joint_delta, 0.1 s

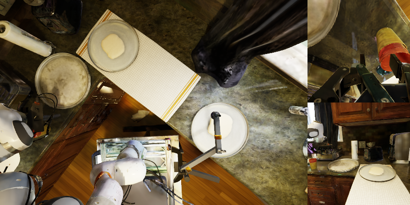R joints 12 -11 53 -135 40 141 -63, 192 521 174, -14 40 -91, -98 -18 7, 40. Camera 331 -191 900, 0 7 -100, 6 -100 -7

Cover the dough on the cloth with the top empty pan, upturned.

R459504514510359469561504
